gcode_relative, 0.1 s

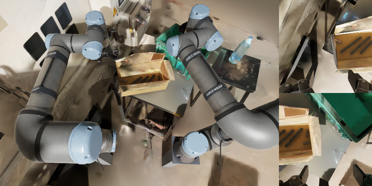R 467 -263 316, 4 -3 -100, 13 -99 3, 87. L 415 175 310, 4 -1 -100, 12 -99 2, 70. Camera -179 -29 1089, 46 2 -89, 4 -100 0

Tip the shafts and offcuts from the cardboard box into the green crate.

T1 G91 G1 X8.0 Y8.6 Z-22.4 A-0.2 B3.2 C0.9 S87.3
T2 G91 G1 X2.7 Y-5.0 Z-22.1 A-0.3 B3.2 C0.9 S48.4
